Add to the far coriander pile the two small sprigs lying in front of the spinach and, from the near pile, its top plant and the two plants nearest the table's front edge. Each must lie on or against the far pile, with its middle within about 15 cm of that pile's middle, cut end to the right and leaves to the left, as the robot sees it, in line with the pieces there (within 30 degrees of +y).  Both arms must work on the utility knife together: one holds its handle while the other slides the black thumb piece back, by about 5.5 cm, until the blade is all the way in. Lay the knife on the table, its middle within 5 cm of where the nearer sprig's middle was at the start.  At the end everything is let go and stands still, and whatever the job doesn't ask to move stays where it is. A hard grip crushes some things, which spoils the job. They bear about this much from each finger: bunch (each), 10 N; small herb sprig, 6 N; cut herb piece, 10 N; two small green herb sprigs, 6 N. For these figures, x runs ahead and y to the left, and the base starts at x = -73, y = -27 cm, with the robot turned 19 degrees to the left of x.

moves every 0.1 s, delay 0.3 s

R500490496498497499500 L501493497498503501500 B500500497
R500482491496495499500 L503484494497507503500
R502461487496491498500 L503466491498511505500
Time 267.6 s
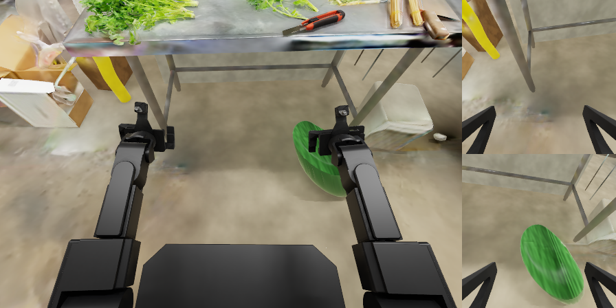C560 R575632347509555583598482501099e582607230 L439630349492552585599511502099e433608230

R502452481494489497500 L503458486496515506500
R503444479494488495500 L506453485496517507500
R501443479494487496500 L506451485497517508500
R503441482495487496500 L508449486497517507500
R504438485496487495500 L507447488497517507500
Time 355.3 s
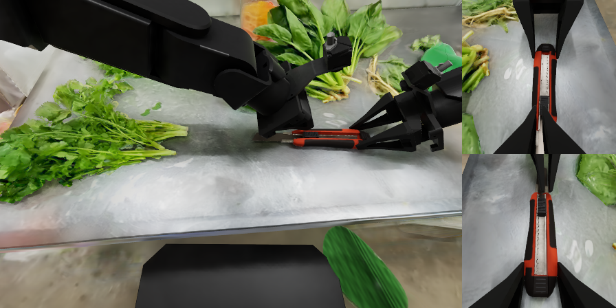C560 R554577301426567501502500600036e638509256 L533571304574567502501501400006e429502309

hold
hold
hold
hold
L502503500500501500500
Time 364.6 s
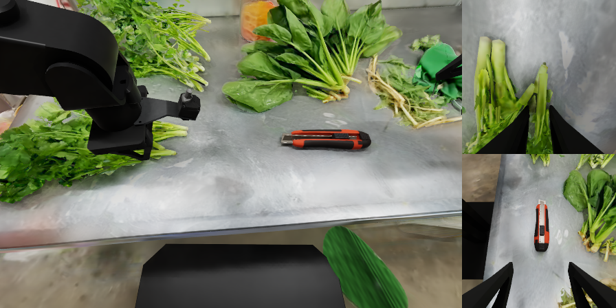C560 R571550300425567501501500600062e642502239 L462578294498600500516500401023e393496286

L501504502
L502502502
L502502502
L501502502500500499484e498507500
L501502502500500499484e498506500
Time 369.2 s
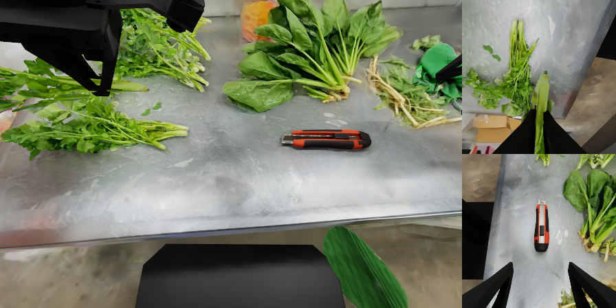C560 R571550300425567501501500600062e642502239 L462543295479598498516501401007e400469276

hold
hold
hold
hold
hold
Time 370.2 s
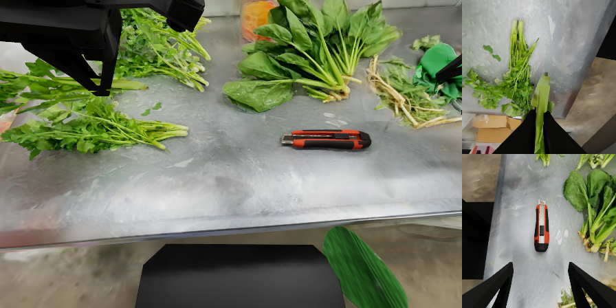C560 R571550300425567501501500600062e642502239 L462543295479598498516501401007e400469276

hold
hold
hold
hold
hold
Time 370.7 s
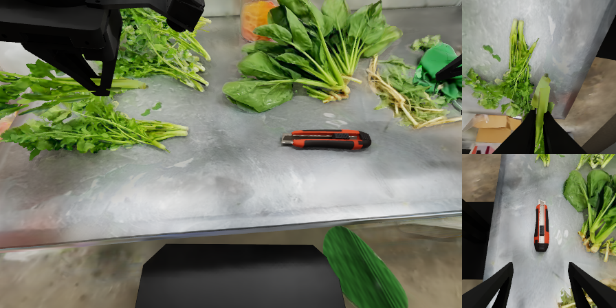C560 R571550300425567501501500600062e642502239 L462543295479598498516501401007e400469276

hold
hold
L504500511500502500500
L508500522500504500500
L511502533500504500500
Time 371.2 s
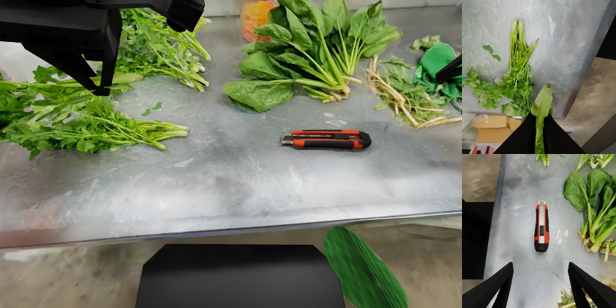C560 R571550300425567501501500600062e642502239 L462543295479598498516501401007e401469276

L512505537500505500500e526493516
L512505537500504499500e528489514
L508501538501503502500
L509500540501504501500
L511503540500504500500
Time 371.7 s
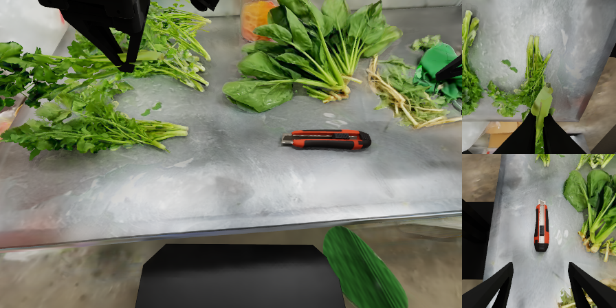C560 R571550300425567501501500600062e642502239 L467542304481598499507500400007e406468281

L508507525e520499512
L507505525500502500500e521498510
L505501531501505502500
L511501539501504500500
L507506526
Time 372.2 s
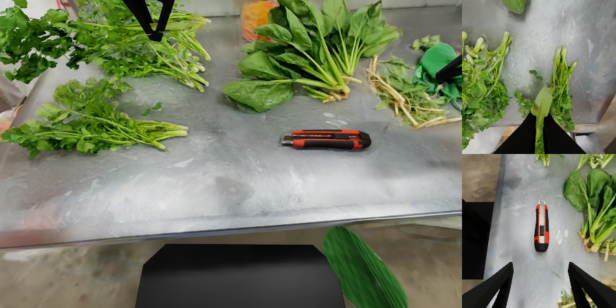C560 R571550300425567501501500600062e642502239 L473542321481598501498500400007e418467288

L508507525500502500500
L510503530500506500500e524506514
L514505538500505500500e532508517
L506505526
L504508526500501500500
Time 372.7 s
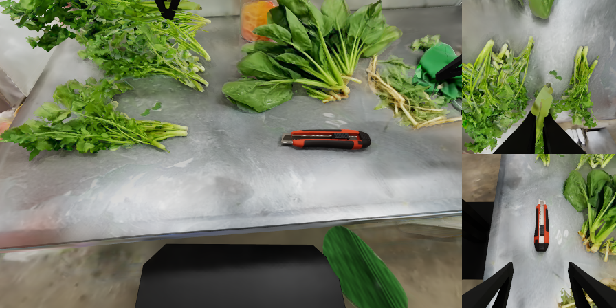C560 R571550300425567501501500600062e642502239 L477541334480598503489501401007e427468293

L505508530499504500500
L511508539500504501500
L509507525e527510511
L509507525500501499500e527511510
L505507530500505501500
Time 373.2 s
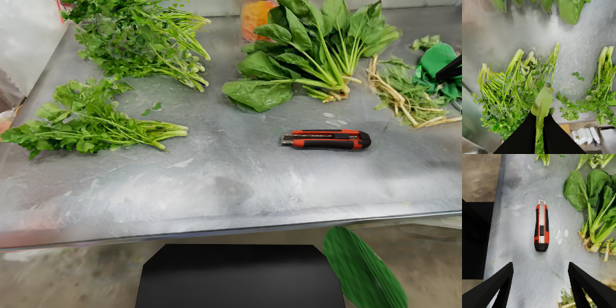C560 R571550300425567501501500600062e642502239 L482541347480598505482501402007e438471298

L509508537500503499500
L509523531498502496500
L508528527498500493500
L502533518497499491500
L501535510497498491500
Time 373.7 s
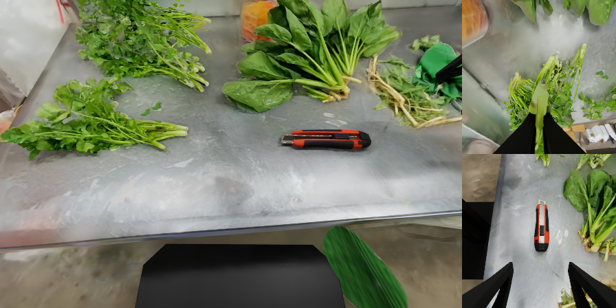C560 R571550300425567501501500600062e642502239 L488542361481598507471501404006e454479305

L500537502496499490500e487525509
L497538499496499490500
L492534499495498491500
L495533497495499491500
L498531496495500492500
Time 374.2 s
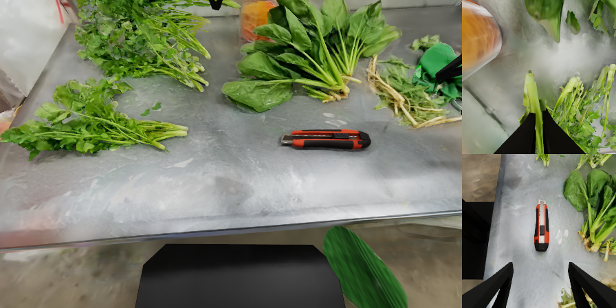C560 R571550300425567501501500600062e642502239 L492556368495600505470503405006e457492310

L500534493493499489500
L499542492491498489500
L498550489489498488500
L497552487489498491528
L497553483488498493528
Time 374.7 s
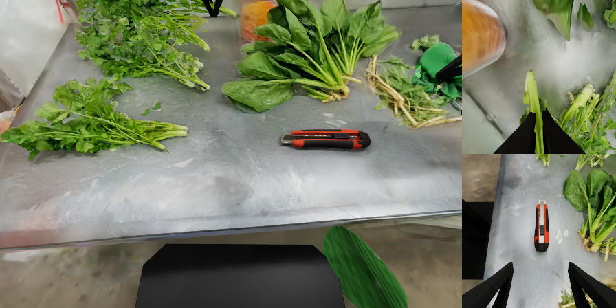C560 R571550300425567501501500600062e642502239 L491559370504600506468507405006e451497312

L499554481487498492518
L501554481487499492500
L501548481487499493500
L502542481487498493500e498521504
L507530481487499492500
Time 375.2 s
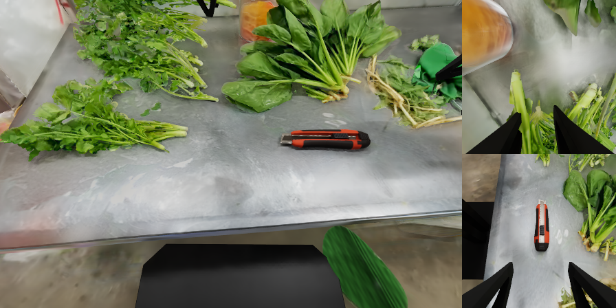C560 R571550300425567501501500600062e642502239 L490558372506599509469510405032e449498312

L509521482489500494500 B500500506
L511504484491500496500
L512488485492500497500
L510473485496501500500
L504465484499501504500
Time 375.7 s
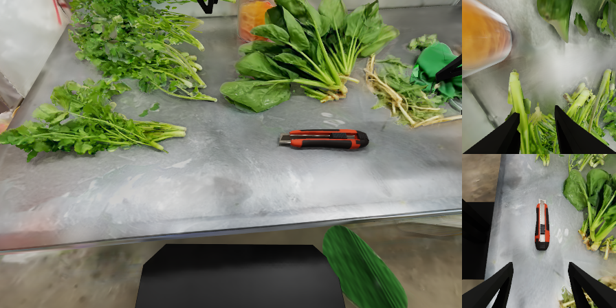C560 R571550300425567501501500600062e642502239 L490556371511599504471507404035e450496311

L501457475501501504500e483462483
L500457468501502504500e472462480
L505468460496504497500
L499475469498503502500
L499488480498502502500
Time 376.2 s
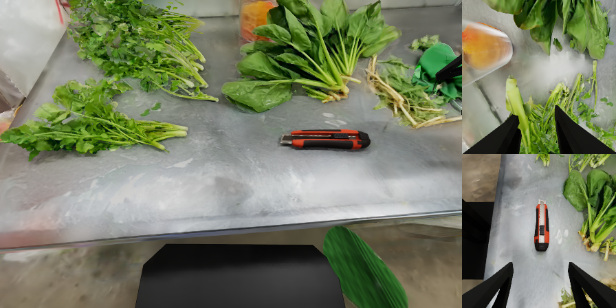C560 R571550300425567501501500600062e642502239 L496536362513599499474503404035e454480305

L495501492
L494509496
L494510497
L494509497
L494509498
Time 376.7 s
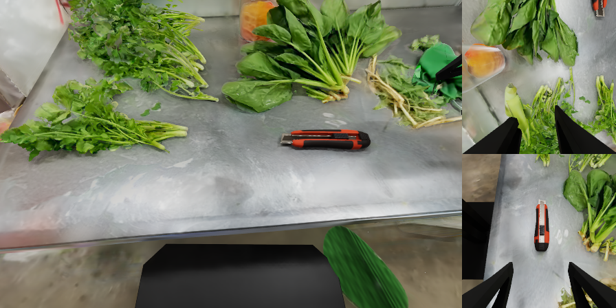C560 R571550300425567501501500600062e642502239 L498525352515599498471502404035e448470299

L495508499
L497507499
L499505499
L499503500
Le496504501
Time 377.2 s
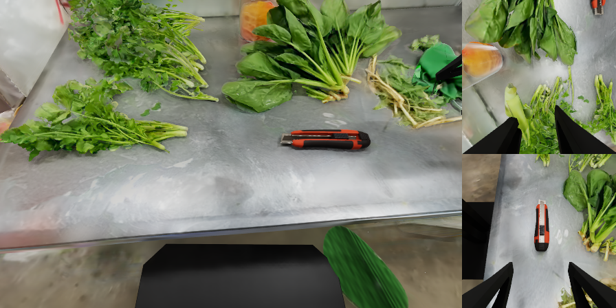C560 R571550300425567501501500600062e642502239 L497526352514599497471501404035e448470299

hold
L502500499
L503498499
L502497499
L501498500
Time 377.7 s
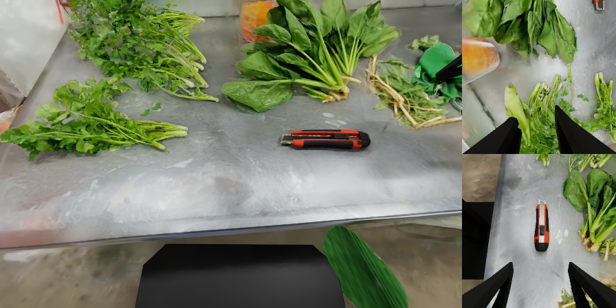C560 R571550300425567501501500600062e642502239 L496528352512599496471500404035e447471300

L501499500
hold
hold
hold
hold
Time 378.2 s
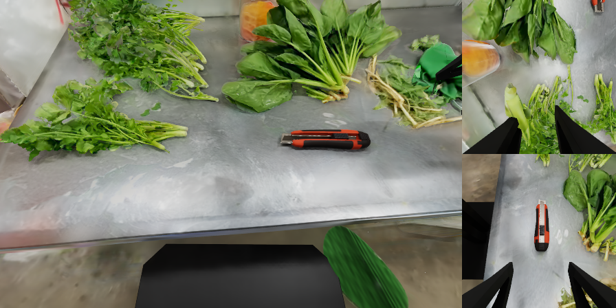C560 R571550300425567501501500600062e642502239 L496528352513599496471500404035e447472300

L499510502501500502500
L499521504502500504500
L500530502500501504500
L499536501499501505500
L498535503499501505500
L500533502500502505500
L499530504501501505500
L500527502499501504500
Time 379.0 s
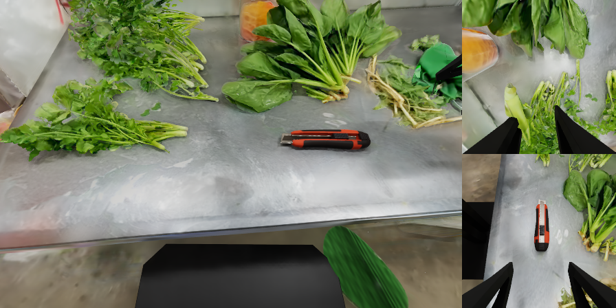C560 R571550300425567501501500600062e642502239 L495537355506600500472502404035e446476303

L499523503500501504500
L499522505500501505500
L499519504500500504500
L498517506501500504500
L497513506
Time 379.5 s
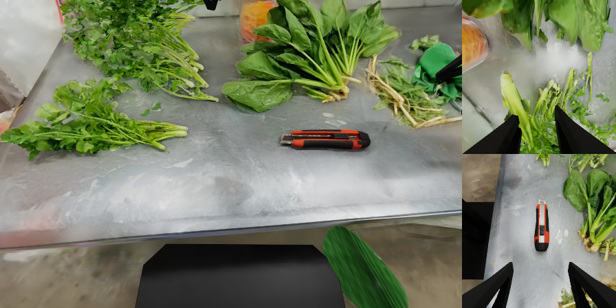C560 R571550300425567501501500600062e642502239 L492549357498600502471501404035e446482306

L499509505
L500508505501499501500
L500508504501500502500
L500510503
L499511504500500502500
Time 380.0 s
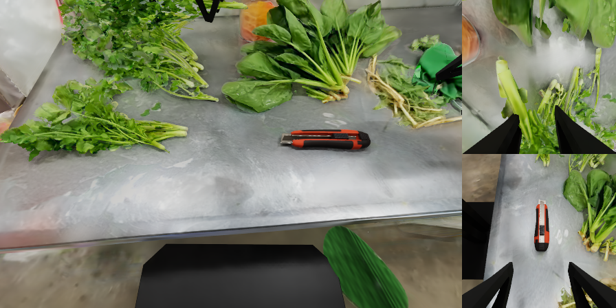C560 R571550300425567501501500600062e642502239 L490554359493600503470501405035e447485307

L499511504
L501507504
L502505502
L503503502
L503503502
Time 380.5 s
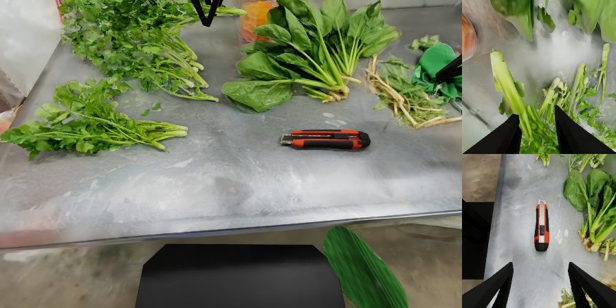C560 R571550300425567501501500600062e642502239 L489557360491600503470501405035e448487308

L503503502
L503503501
L502503501
L501503501
hold
hold
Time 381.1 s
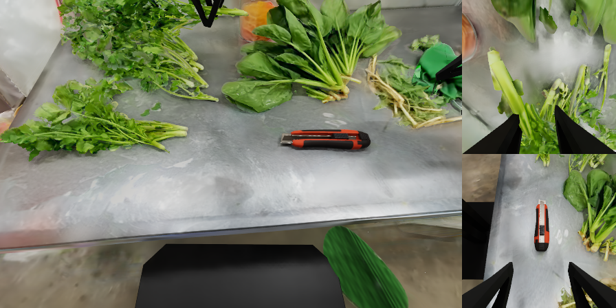C560 R571550300425567501501500600062e642502239 L489557360491600503470501405035e448487308

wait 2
L501503501
L501506502
L502506501
L502506501
L502505503
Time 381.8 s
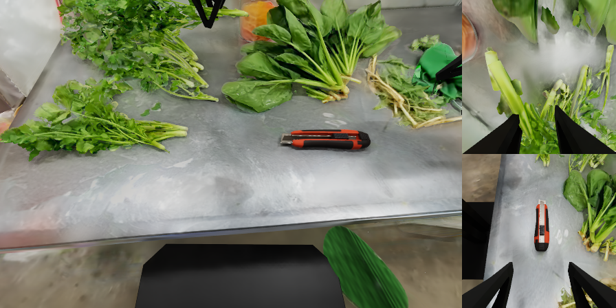C560 R571550300425567501501500600062e642502239 L490558361491600504470501405035e449488309

L502505502
L501503501
hold
hold
hold
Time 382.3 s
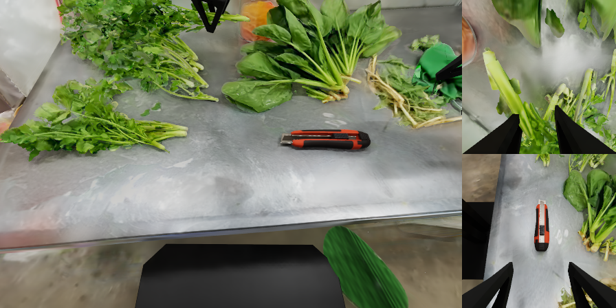C560 R571550300425567501501500600062e642502239 L490561361491600503470501405035e450490309

hold
L500503499
L499506498
L499507496
L498509494
L497510493
L496509493
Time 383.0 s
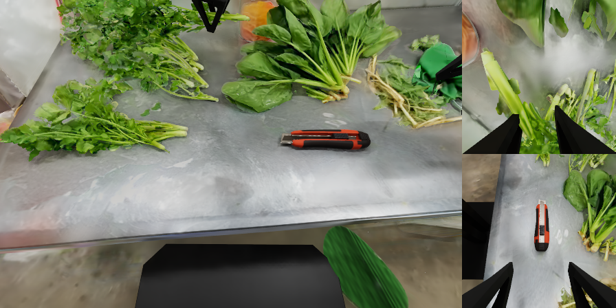C560 R571550300425567501501500600062e642502239 L491561362491599504471502404035e450491310

L494509493
L494509494
L494509494
L494510494
L494510494
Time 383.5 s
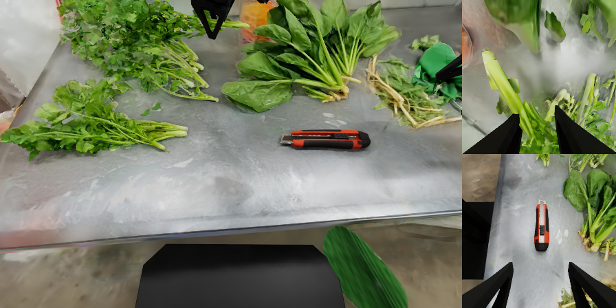C560 R571550300425567501501500600062e642502239 L491564361491599505470502405035e449492310

L494509494
L495506495
L496504496
L496503497
L496503497
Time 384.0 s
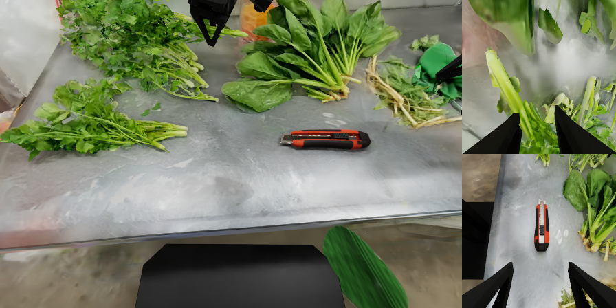C560 R571550300425567501501500600062e642502239 L490567359491599504470501405035e447493310

L496503497
L496503497
L496502497
L497502498
hold
hold
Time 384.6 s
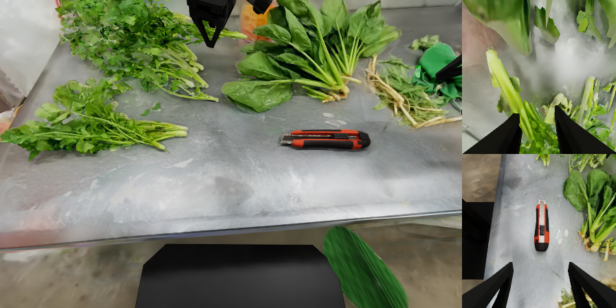C560 R571550300425567501501500600062e642502239 L490567359491600504470501405035e446493310

hold
L500503500
L499506500500499499500
L499507500
L499507499499500498500
L500507499499500498500
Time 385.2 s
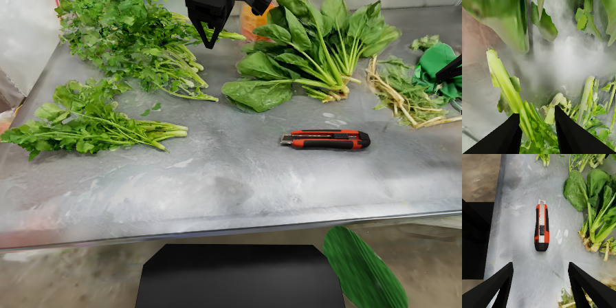C560 R571550300425567501501500600062e642502239 L489568359491600504470501405035e445494310

L499508499498500497500
L499509499e493512502
L498510500498499498500
L500500500500500500500
L500500500500500500500
